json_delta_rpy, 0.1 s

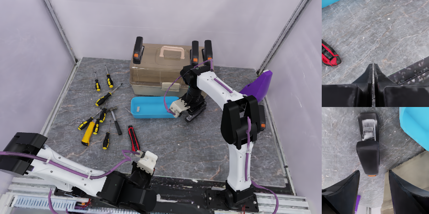R 397 -154 93, 0 1 -100, 72 70 1, 46. L 91 23 118, 84 -38 -38, -42 -91 -2, 0. Camera -127 -19 854, 55 3 -83, 7 -100 1

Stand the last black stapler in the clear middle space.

{"right": {"rotation": {"roll": 0.1, "pitch": 0.0, "yaw": 0.0}, "grip": 0.52}}
